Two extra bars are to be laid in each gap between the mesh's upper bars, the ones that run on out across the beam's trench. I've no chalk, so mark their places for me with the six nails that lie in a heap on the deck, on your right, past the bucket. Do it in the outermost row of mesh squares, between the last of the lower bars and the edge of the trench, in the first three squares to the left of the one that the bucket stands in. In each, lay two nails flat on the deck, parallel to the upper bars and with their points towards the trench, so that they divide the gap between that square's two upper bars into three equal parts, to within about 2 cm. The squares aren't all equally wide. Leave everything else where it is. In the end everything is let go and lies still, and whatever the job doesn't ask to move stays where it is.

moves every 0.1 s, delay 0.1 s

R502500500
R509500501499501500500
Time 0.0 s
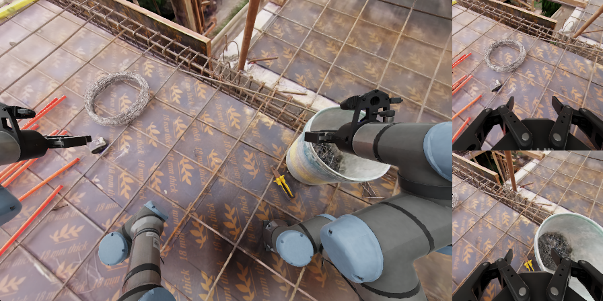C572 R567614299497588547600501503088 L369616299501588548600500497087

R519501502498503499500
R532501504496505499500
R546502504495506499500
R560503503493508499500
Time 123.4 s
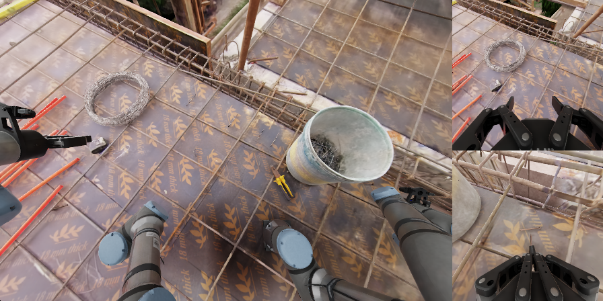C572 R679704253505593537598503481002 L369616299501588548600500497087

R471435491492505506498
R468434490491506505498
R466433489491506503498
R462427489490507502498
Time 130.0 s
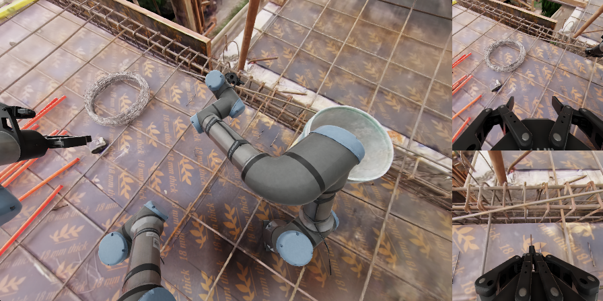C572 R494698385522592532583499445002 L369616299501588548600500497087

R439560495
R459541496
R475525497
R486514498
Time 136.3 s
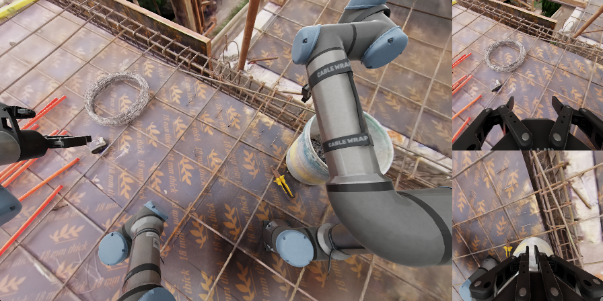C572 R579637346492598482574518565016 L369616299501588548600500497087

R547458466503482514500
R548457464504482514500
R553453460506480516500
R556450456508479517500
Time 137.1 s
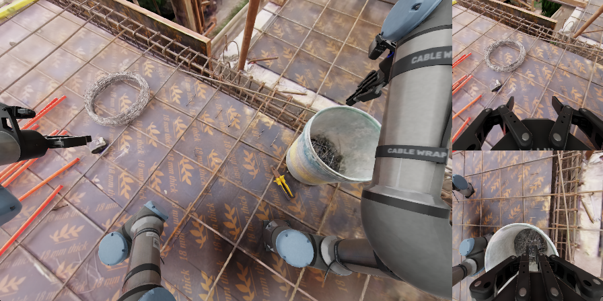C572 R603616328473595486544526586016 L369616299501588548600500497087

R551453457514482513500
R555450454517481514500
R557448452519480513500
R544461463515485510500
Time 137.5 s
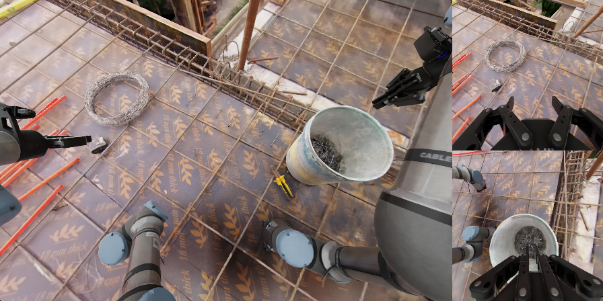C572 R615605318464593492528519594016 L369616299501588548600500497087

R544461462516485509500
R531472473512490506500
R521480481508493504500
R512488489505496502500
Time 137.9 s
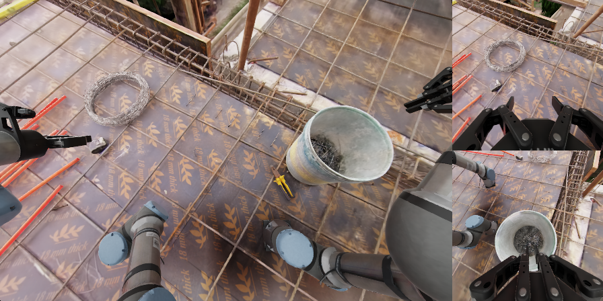C572 R625597310458591499516509598016 L369616299501588548600500497087

R506494494502498501500
R503497497
R501498498
hold
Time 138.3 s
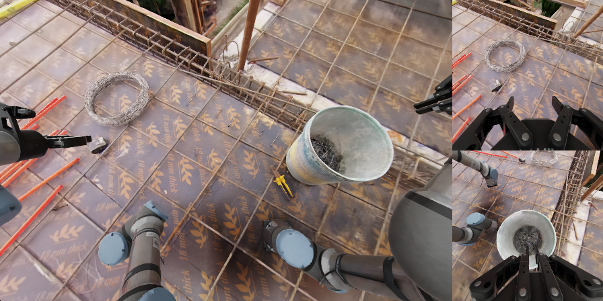C572 R626595308457590500515507599016 L369616299501588548600500497087

hold
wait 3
R506508502
R524527506
R550558509501499500500
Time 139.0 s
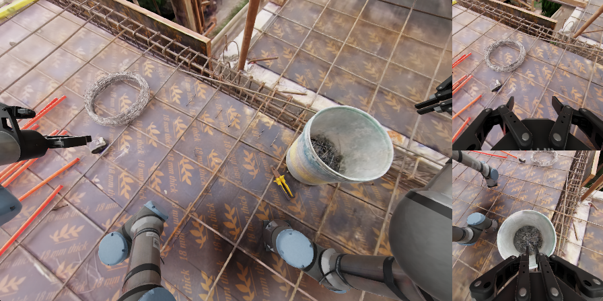C572 R627596308457590500515507599016 L369616299501588548600500497087

R580596508
R571585506
R589614496502498500500
R567589494
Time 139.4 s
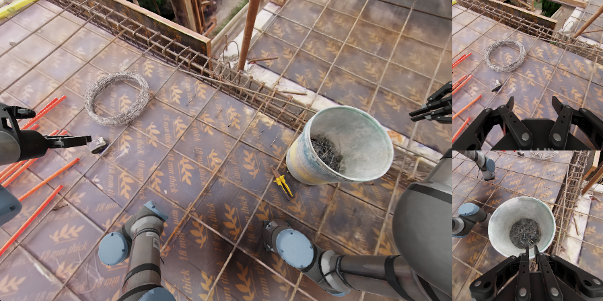C572 R641612310457590500514506599016 L369616299501588548600500497087

R584620480502498500500
R564594481
R579626464502498501500
R560599469
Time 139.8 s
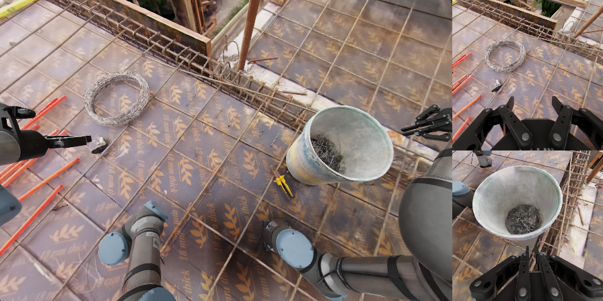C572 R661640306457590501513504599016 L369616299501588548600500497087

R569629449502499501500
R551600457
R555624438502499501500
R540595450
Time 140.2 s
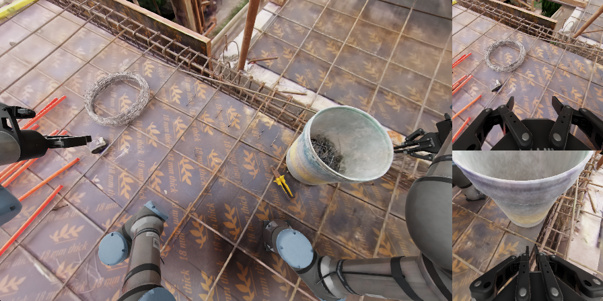C572 R676668296456590502512503599016 L369616299501588548600500497087

R539613434502498501500
R527585449
R525595438502498501500
R519591437
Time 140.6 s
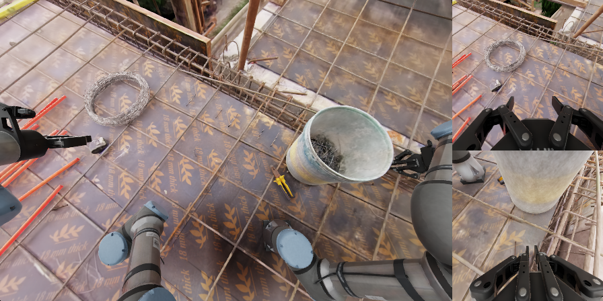C572 R685692282456590503510502599016 L369616299501588548600500497087

R514579444
R509557458
R504535473
R502519485
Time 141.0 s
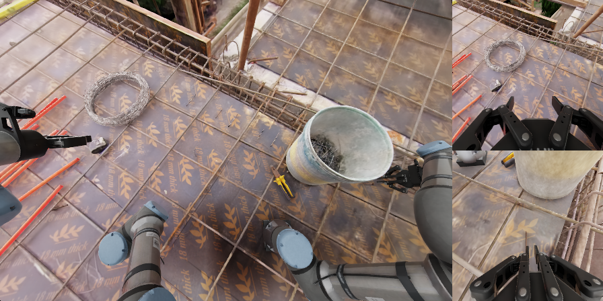C572 R688709270455589504510501600016 L369616299501588548600500497087

R501510492
R500505496
R500503498
R500502499
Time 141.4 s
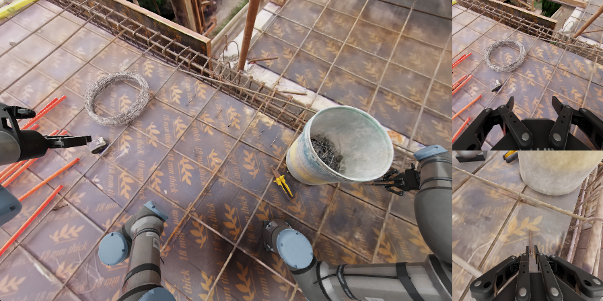C572 R688711268455589504510501600016 L369616299501588548600500497087

hold
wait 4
R496500501
R493501501
R491502501
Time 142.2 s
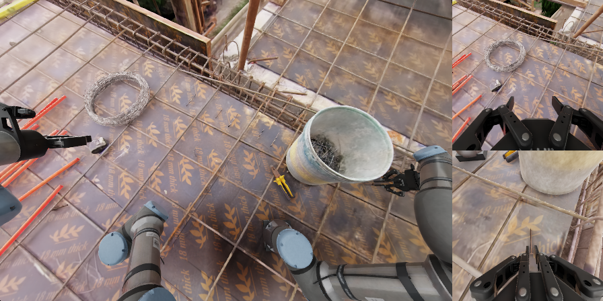C572 R688712268455589504509501600016 L369616299501588548600500497087

R491501502
R492502502
R493503502
R494504502501499500500
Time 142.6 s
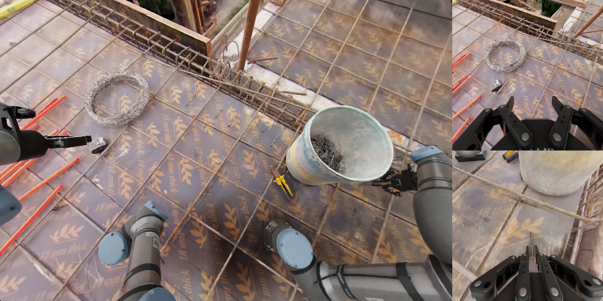C572 R686713268455589503509501600016 L369616299501588548600500497087

R495505502
R496504502
R497504502
R498504502
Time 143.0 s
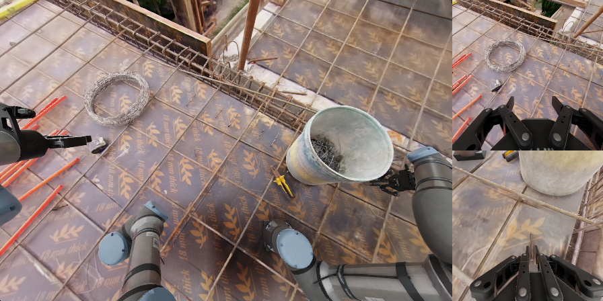C572 R684714268455589504509501600016 L369616299501588548600500497087

R499505501
R499505501
R499505501
R499505501
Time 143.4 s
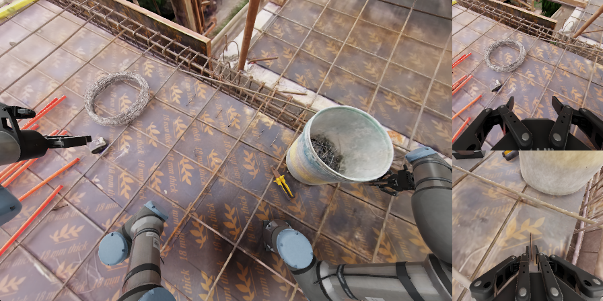C572 R684715268455589504509500600016 L369616299501588548600500497087

R499505501
R499504501
R499504501
R500504501
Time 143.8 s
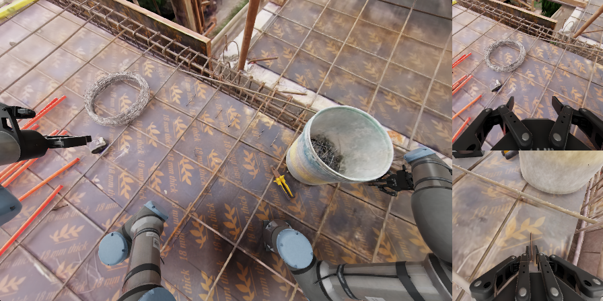C572 R684716268455589504509500600016 L369616299501588548600500497087

R500503501
R500503501
R500503501
R499503501
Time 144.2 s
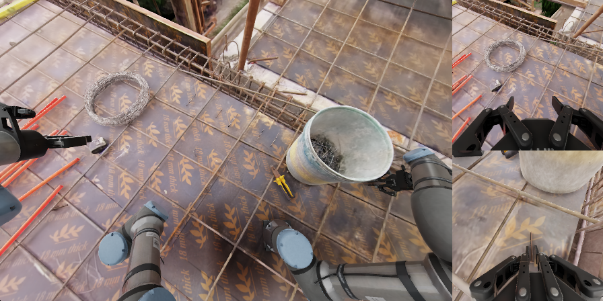C572 R684717268455589504509500600016 L369616299501588548600500497087

R499503501
R499502501
hold
R500501501500500500485
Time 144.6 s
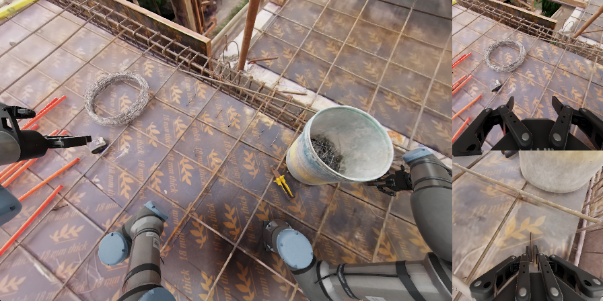C572 R684718268455589504509500600016 L369616299501588548600500497087

R500501500500500500485
R500501500500500500485
R500500500
R499500500500500500495
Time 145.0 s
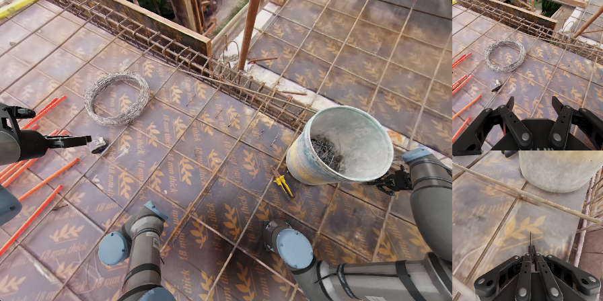C572 R684718268455589504509500600003 L369616299501588548600500497087

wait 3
R500494500
R500488500
R498474499
R497461497
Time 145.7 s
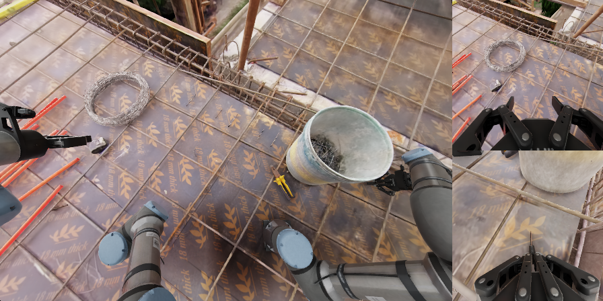C572 R684717268454589503509501600003 L369616299501588548600500497087

R490443492497503497497
R482430485493507494497
R473421479490510491497
R466417474488513490497
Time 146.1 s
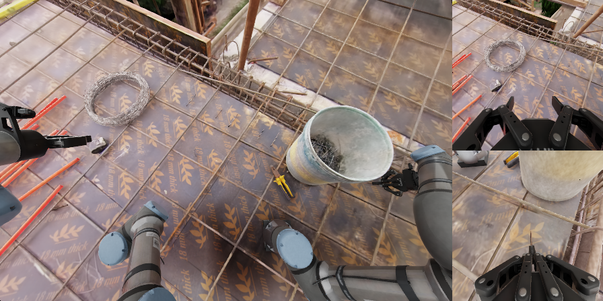C572 R681703266457590502512503599003 L369616299501588548600500497087

R472436478491511492497
R470436476491512491497
R468435475491513490497
R463428472492514488497
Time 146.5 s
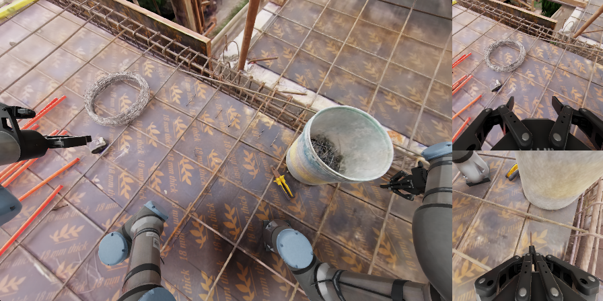C572 R674687261464593498522511597003 L369616299501588548600500497087

R460423470492515487497
R468439476494512490497
R466438476495513490497
R463437477496514490497
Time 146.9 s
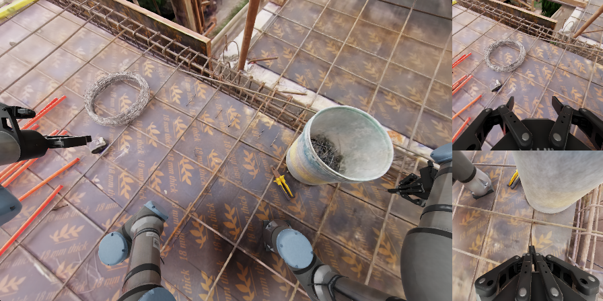C572 R665671255472596496534514593003 L369616299501588548600500497087

R457430478496515489497
R452425479497517488497
R462441484498513491497
R459440488499514491497
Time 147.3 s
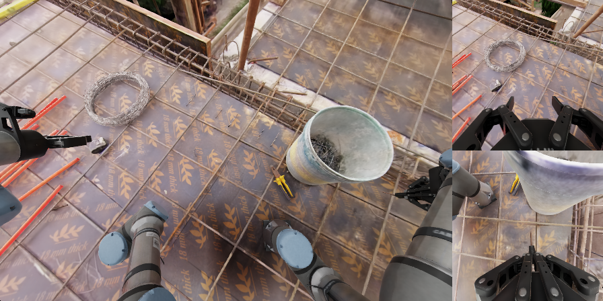C572 R655654250480598496547513587003 L369616299501588548600500497087

R455439491500515490497
R448435496501517490497
R442431501502518489497
R453446501501514492497
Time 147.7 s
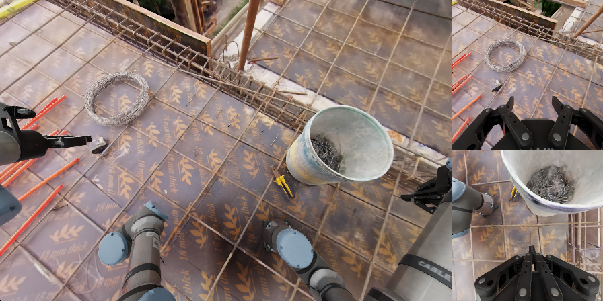C572 R644640249488599498559509580003 L369616299501588548600500497087

R450447507502515492497
R448446512503515492497
R441444520505517492497
R436441525506519492497
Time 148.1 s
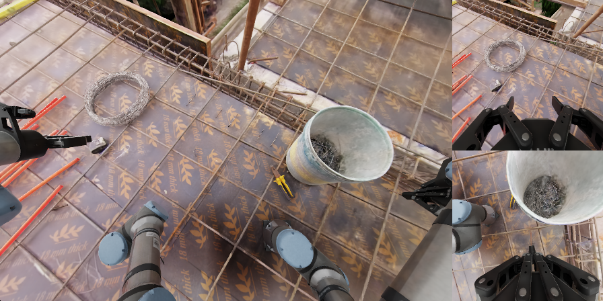C572 R632627252494600500569504572003 L369616299501588548600500497087

R449454520505515494497
R447455523506516495497
R445454526507516495497
R439451531509518496497
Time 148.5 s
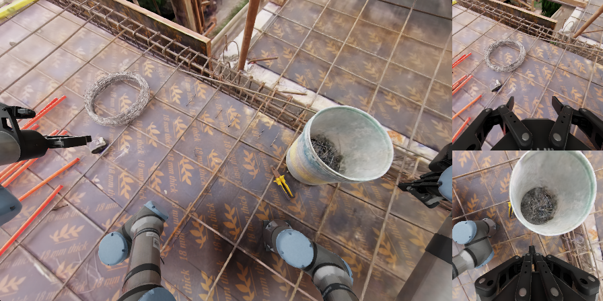C572 R618615258500600505578497562003 L369616299501588548600500497087

R434447535510519496497
R449459527508515497497
R447458528509515498497
R446457529509516499497
